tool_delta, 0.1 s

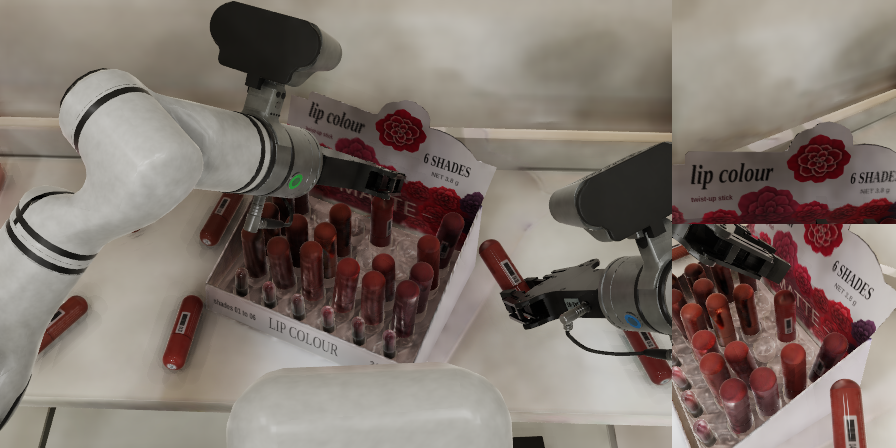R 168 663 476, -37 76 54, 84 3 54, 21. L 39 614 574, 50 68 53, 81 -16 -56, 27. Camera 722, 0 77 64, 100 0 0

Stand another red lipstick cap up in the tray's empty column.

R543477513507523489489 L493498476484501485515
